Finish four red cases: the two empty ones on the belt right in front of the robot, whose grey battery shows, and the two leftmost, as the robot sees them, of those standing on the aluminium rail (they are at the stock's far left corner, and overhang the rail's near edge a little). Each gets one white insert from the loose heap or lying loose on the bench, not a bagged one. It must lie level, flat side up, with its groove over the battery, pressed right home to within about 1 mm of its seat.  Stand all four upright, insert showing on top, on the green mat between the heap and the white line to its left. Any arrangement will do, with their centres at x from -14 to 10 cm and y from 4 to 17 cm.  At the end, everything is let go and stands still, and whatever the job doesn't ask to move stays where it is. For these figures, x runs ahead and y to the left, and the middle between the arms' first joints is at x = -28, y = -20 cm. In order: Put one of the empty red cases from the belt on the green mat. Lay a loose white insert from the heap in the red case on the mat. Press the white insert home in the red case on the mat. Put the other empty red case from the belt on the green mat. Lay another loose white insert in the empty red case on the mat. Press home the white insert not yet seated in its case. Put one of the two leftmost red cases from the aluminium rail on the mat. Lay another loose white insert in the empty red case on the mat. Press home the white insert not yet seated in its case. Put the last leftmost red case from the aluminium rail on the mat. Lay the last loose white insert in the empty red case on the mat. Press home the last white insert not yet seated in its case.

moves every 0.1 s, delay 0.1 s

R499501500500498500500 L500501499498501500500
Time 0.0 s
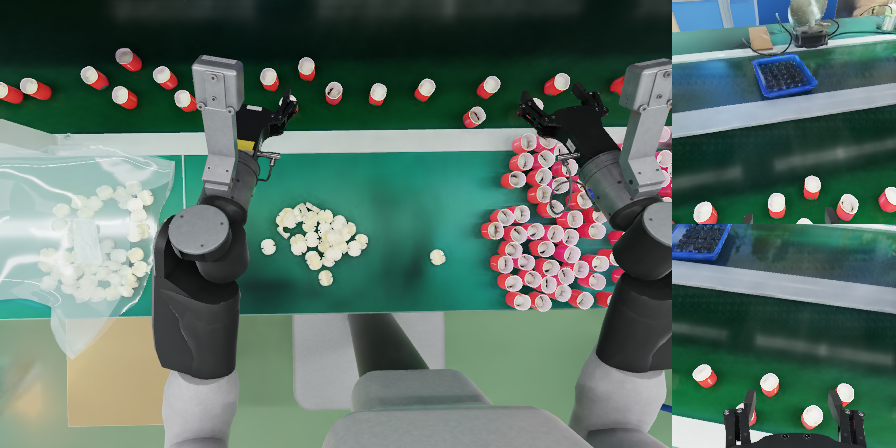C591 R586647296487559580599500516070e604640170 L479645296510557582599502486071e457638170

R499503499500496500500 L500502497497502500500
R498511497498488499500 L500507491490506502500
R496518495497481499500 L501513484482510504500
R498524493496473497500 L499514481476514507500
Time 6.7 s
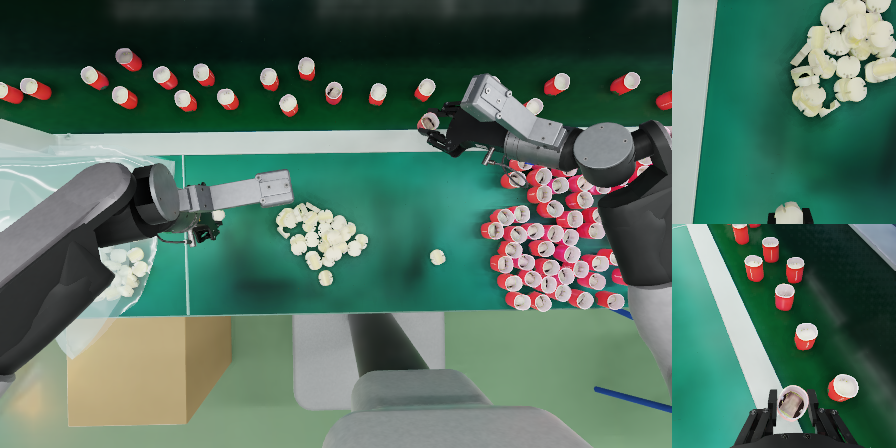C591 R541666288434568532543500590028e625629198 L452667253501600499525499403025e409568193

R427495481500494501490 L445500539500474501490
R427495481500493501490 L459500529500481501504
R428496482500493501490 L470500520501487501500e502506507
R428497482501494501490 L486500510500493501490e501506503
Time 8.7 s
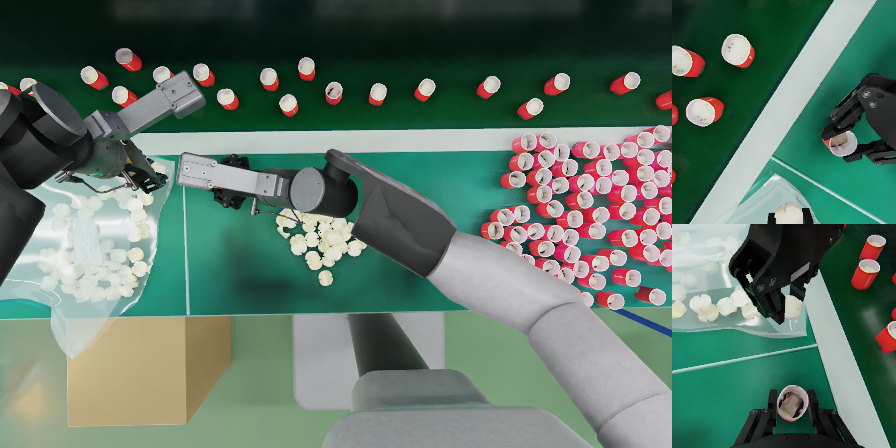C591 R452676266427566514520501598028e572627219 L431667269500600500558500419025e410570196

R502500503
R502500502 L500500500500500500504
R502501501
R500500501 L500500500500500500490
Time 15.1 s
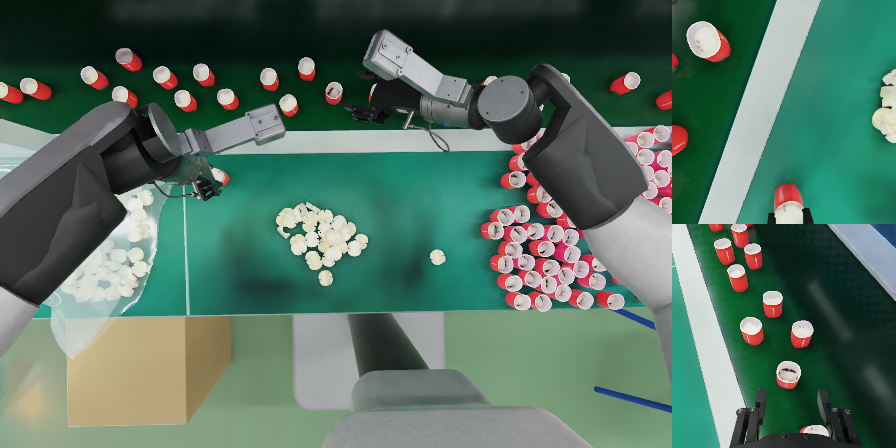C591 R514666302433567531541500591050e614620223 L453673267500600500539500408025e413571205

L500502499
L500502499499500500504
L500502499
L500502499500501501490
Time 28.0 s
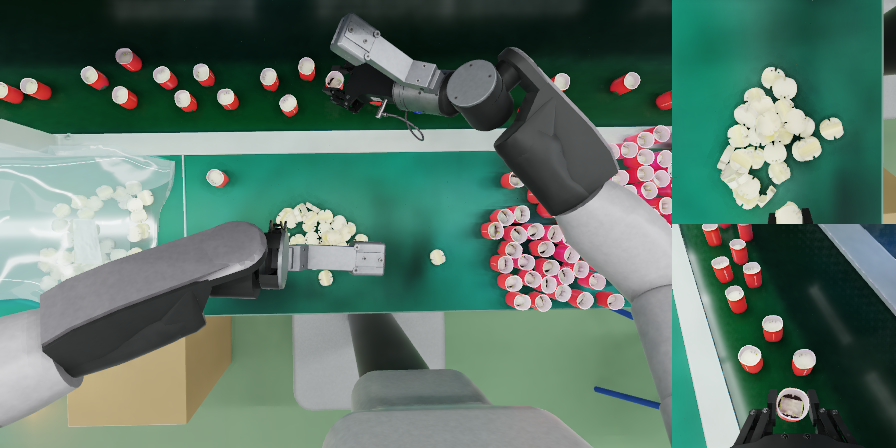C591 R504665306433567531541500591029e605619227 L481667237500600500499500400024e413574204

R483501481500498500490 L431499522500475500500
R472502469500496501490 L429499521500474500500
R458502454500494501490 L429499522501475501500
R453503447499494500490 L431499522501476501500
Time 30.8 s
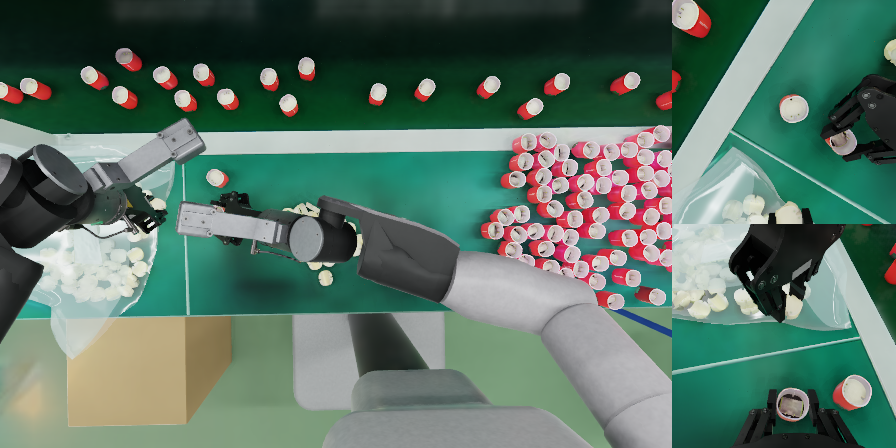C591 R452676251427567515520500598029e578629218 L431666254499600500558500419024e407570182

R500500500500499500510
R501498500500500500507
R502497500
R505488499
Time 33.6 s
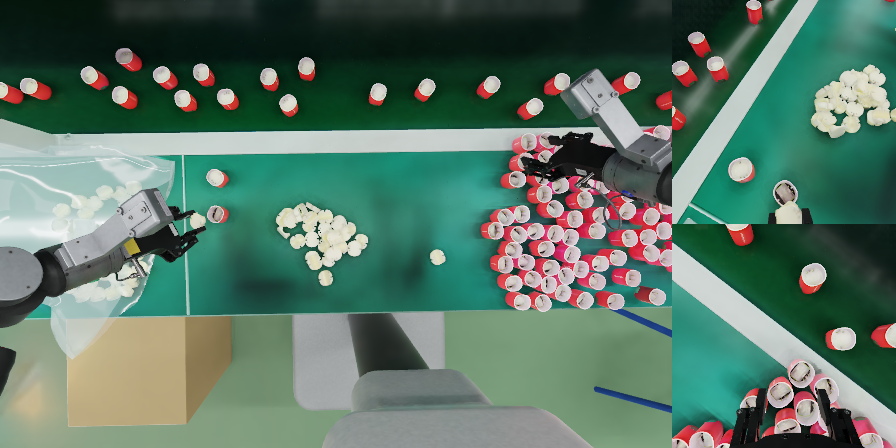C591 R592666277477593530581500559049e654596193 L449664248548584527549500413024e409569159

R508499504
R501499502
hold
hold
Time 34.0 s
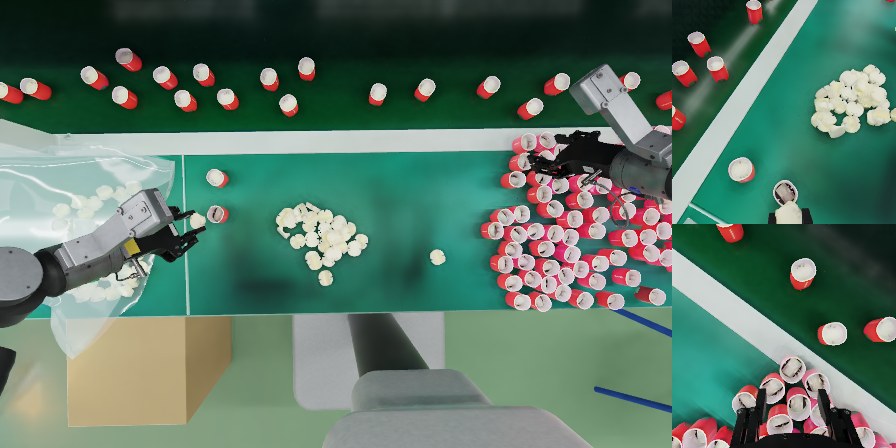C591 R595665277478593530581500558049e655593193 L449664248548584527549500413024e409569159

hold
L502500502
L504500503
L509504506
L514507509500499500500
L513510507
L509512504
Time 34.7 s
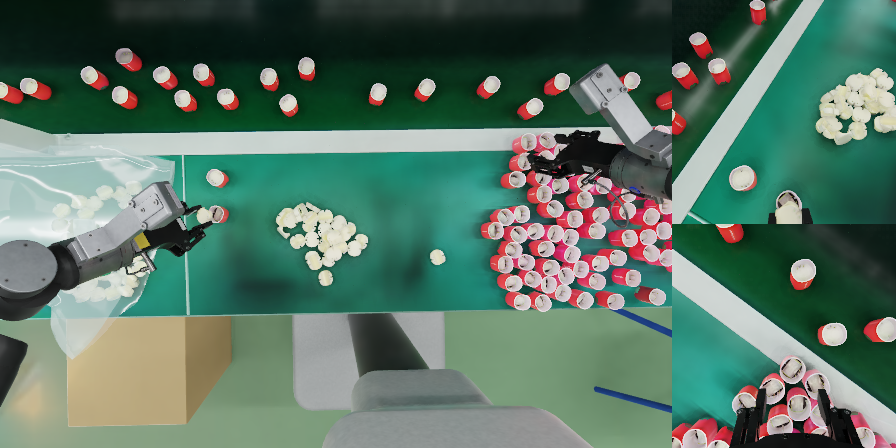C591 R594665277478593530581500558049e655593193 L452666250547584528550500413024e408569162

L504509501
L502505500
L501505501
L501507501
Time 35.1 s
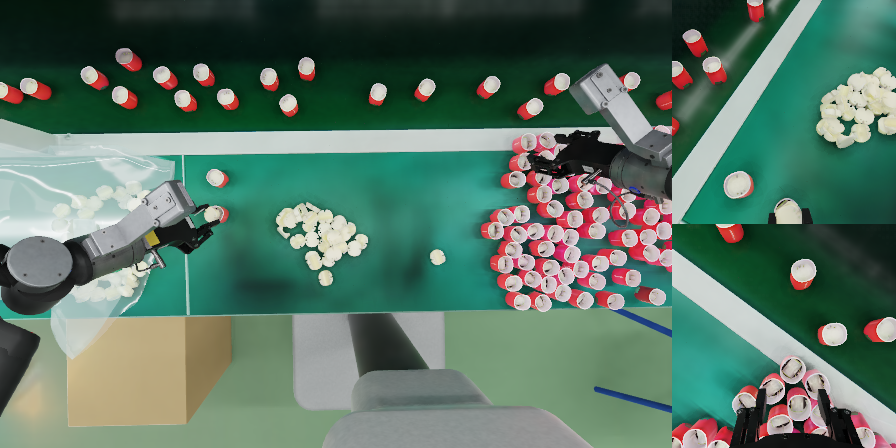C591 R594665277478593530581500558049e655593193 L453669251547584527550500413024e408569165

L501506500
L501504500
L500502500499500502500
L499502500498500503500
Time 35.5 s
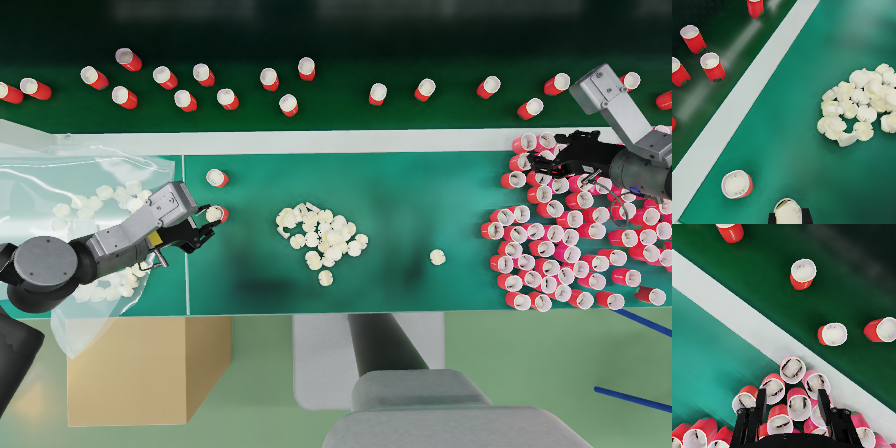C591 R594665277478593530581500558049e655593193 L453671250547584527550500413024e408570167

L501500501496500508500
L502500502493500513500
L504499503492501514500
L504500503492501514500
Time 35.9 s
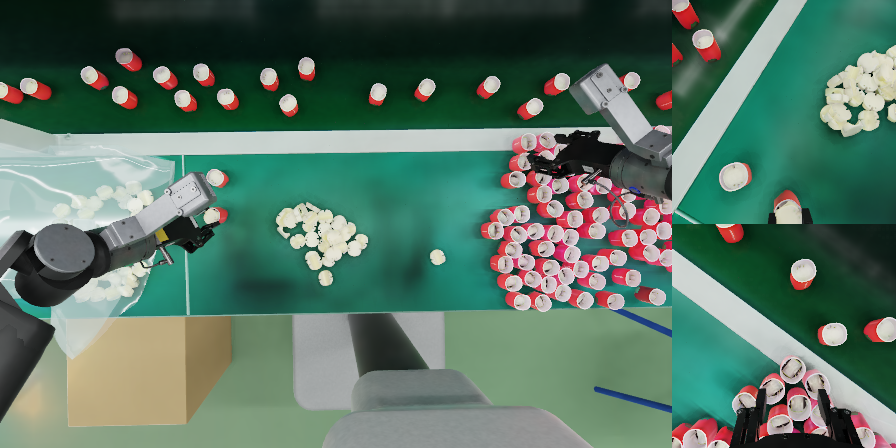C591 R594665277478593530581500558049e655593193 L452672250534592520551500414024e407570170

L504500503493501513500
L504501503493501513500
L503501502494501511500
L502501502495501508500
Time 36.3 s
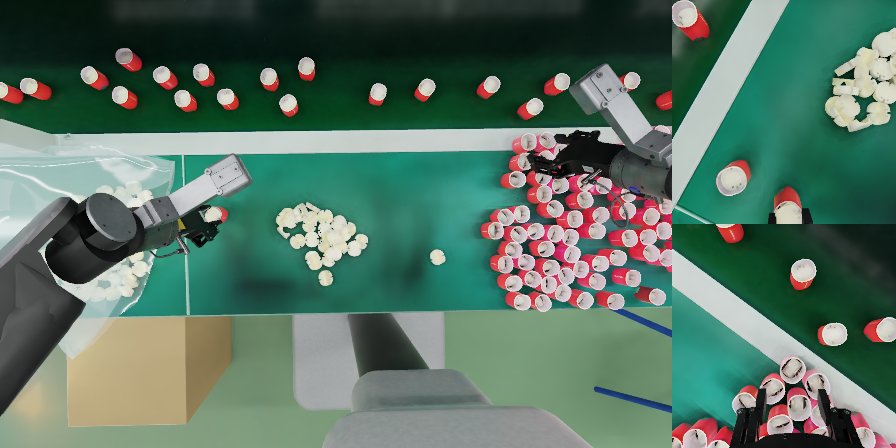C591 R594665277478593530581500558049e655593193 L453673250516598510551500414024e407571180

L501501501498501504500
hold
hold
hold
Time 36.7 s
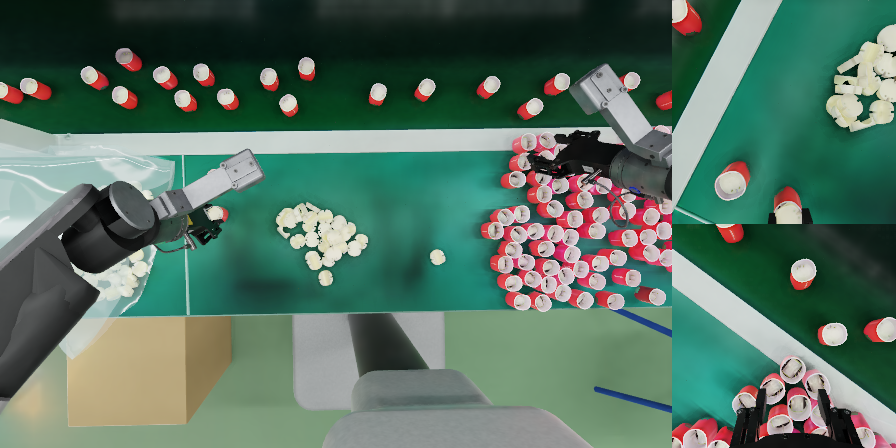C591 R594665277478593530581500558049e655593193 L453673250511599507550500413024e407571184

L500500500500500500514
L500500500500500500513
L500499500500500500510
L500498499
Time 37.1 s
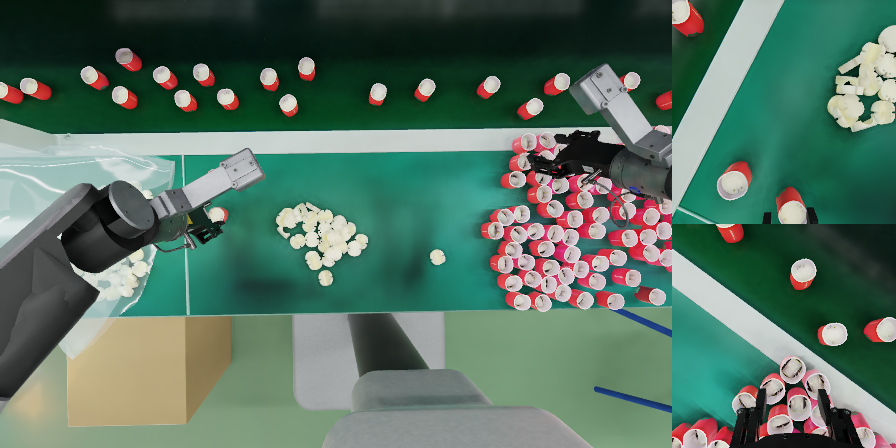C591 R594665277478593530581500558049e655593193 L453673251511599507550501413035e407571184

L500495499
L501492500
L499494504498500504481
L497496506496500507481
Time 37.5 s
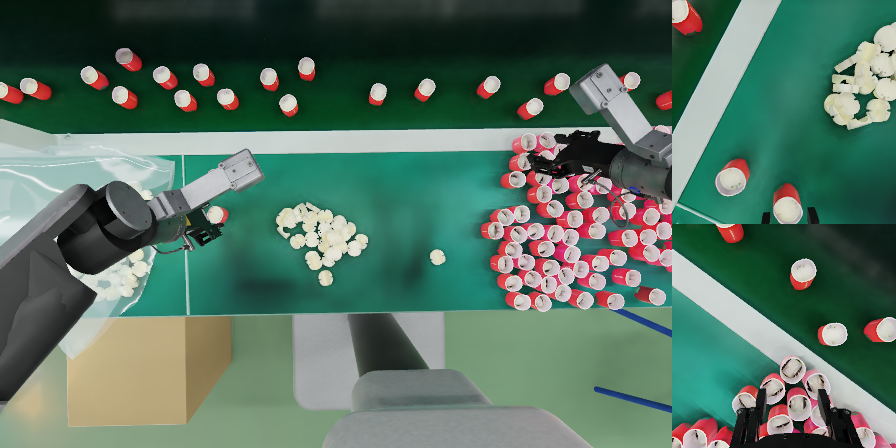C591 R594665277478593530581500558049e655593193 L453671250510599505550500413033e408571184

L498497509497501507488
L497498509497501507500
L499500506498500504500
L501501504
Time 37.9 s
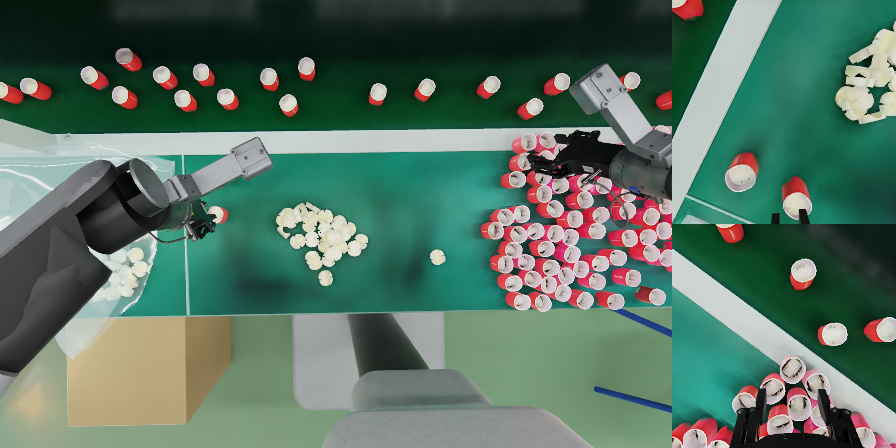C591 R594665277478593530581500558049e655593193 L451671252500600500550500413018e409571191

L500504501
L501507501
L501509500
L501510500
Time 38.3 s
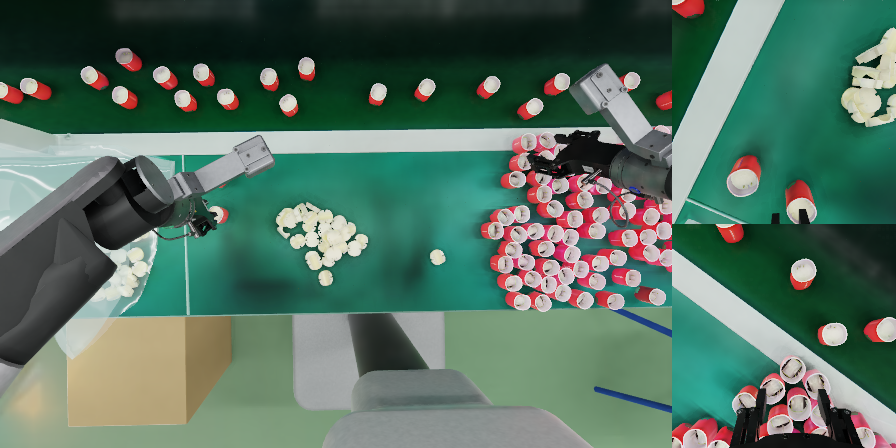C591 R594665277478593530581500558049e655593193 L451673253500600500550501413018e409571193

L501509500
L501508500
L501505500
L501503500
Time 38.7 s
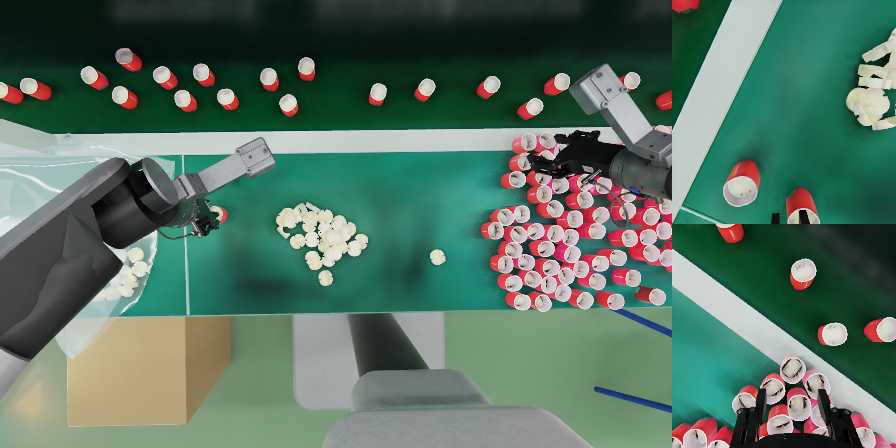C591 R594665277478593530581500558049e655593193 L451676253500600500550500414018e410572195

L501502500
L501502500
L501502500
L501502500
L501502500
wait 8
R499500502502498501491 L501500500
R498500504503497502491 L501498500
R496501508505492504494 L501492500
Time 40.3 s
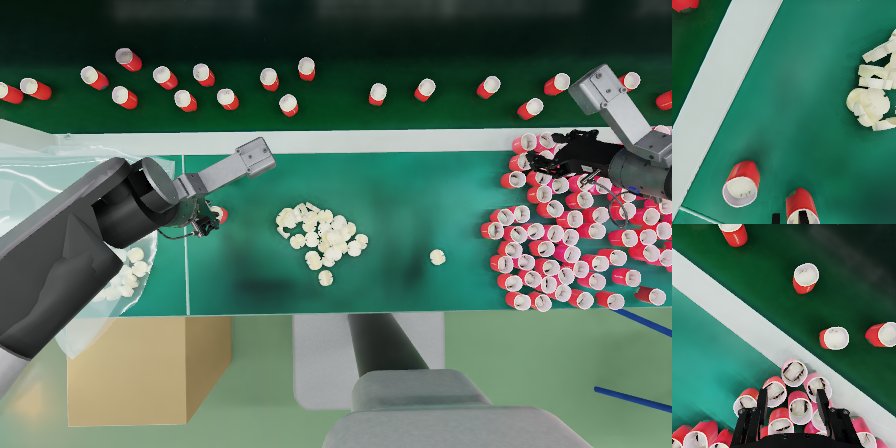C591 R594665278476592531580500560045e656592193 L451676253500600500550500414017e409572195

R492500513509487507500 L501486500
R494504512508488507500 L502485501500501500500
R497508510506491505500 L503486502500503500500
R499512506503495503500 L511492499501512500500
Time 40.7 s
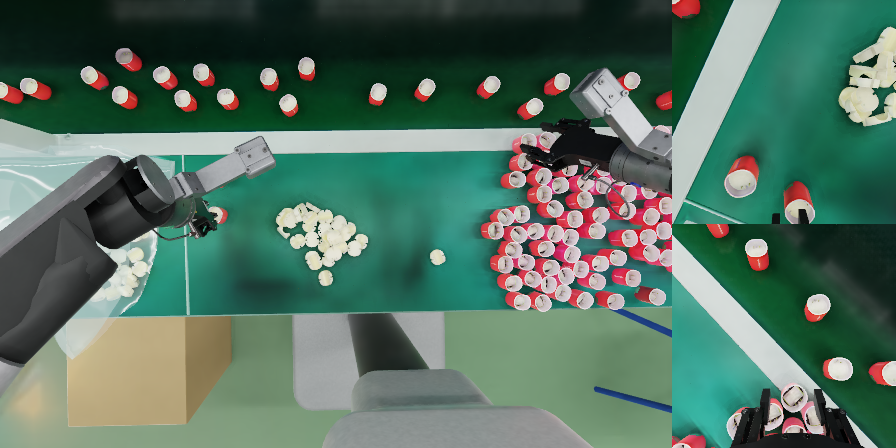C591 R590666283462585536569500572041e656590192 L451672252500600499549500413017e409571194

R500514502 L518496497501521500500
R500515499 L531499492500535499500
R500516498 L539498492500544499500
R500513499 L543498489499548500500
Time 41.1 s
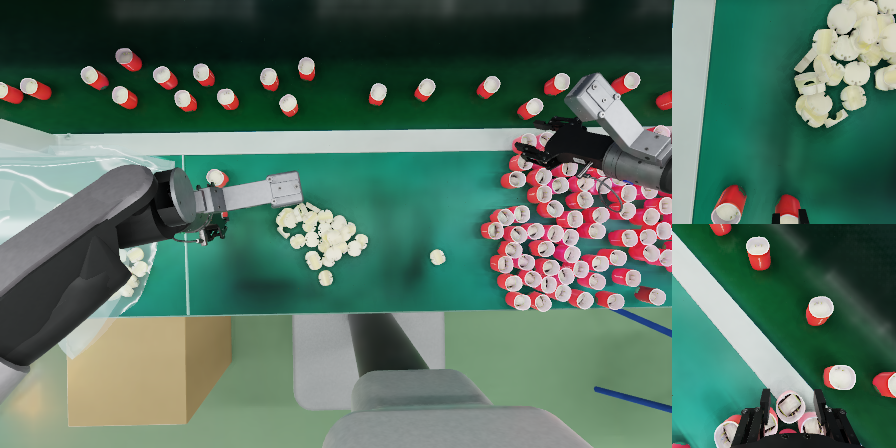C591 R590671284460584537567500574041e656592193 L460671251500600501512501401017e410569197

R501511499 L543499490500549500500
R500506499 L544499490500550500500
R501504499 L544499489499550500500
R500502499 L544499490499550500531
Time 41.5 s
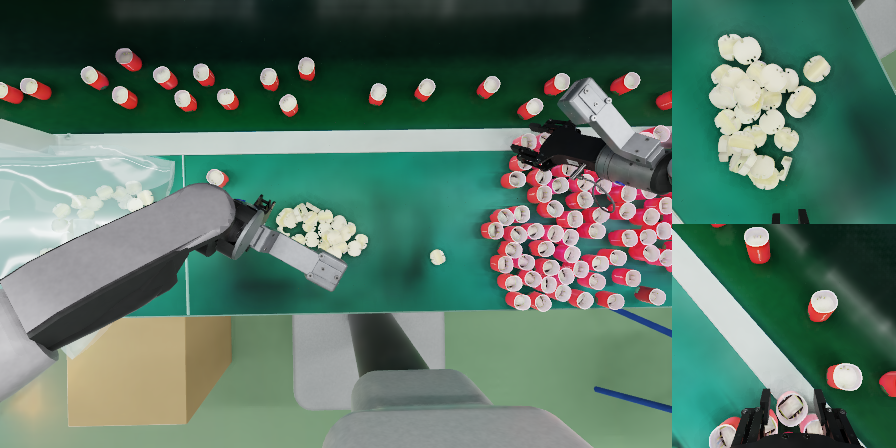C591 R590674284460584537567500574041e655593193 L477671246500600500444500417017e415567208

L543499490500550500531
L543499490500550500520
L543499489500550500500
L540499491500547500500e532498534
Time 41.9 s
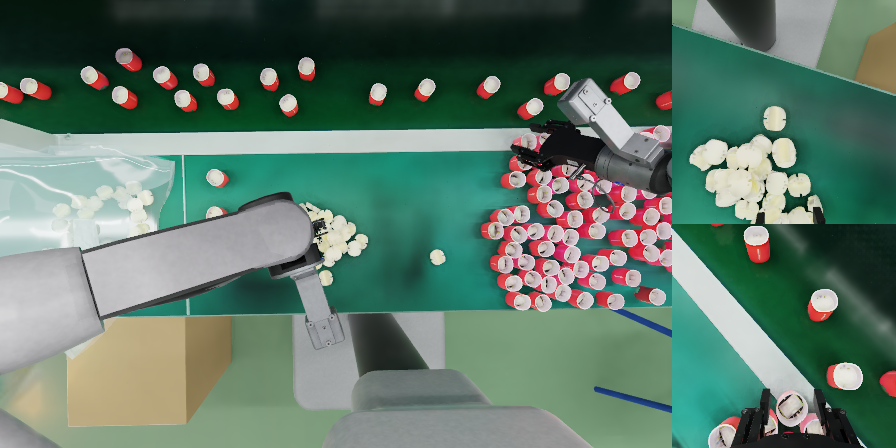C591 R590674284460584537567500574041e655593193 L494671242500600500403500476047e425564223

L537500492500543500500
L527501495500530500500
L518501496500519500500
L509500499500509500500
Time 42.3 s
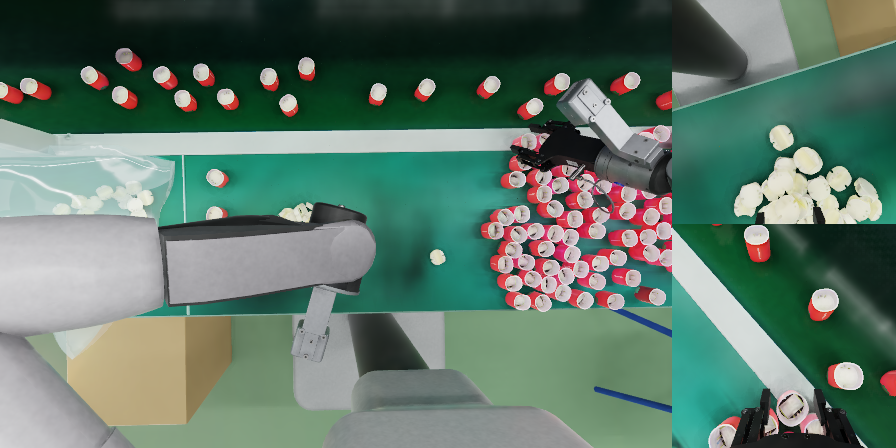C591 R590674284460584537567500574041e655593193 L506671239500600500404500528047e436564234

L504499499
hold
hold
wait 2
R500500500500500500477 L501500499500500499490
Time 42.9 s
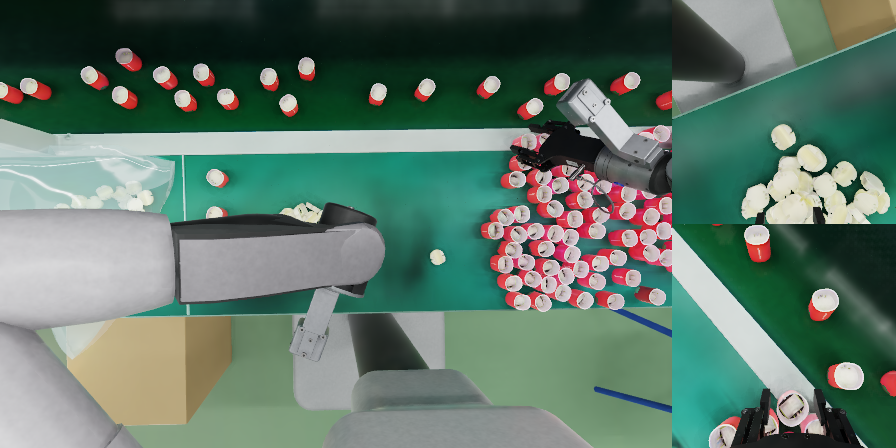C591 R590674284460584537567500574041e655593193 L507671238500600500406500533047e438564235

R500500500500500500477 L500500497500500499490
R500500500500500500485 L498500493500500500494
R500499500500500500490 L496501489
R500498500500500500490 L496504488
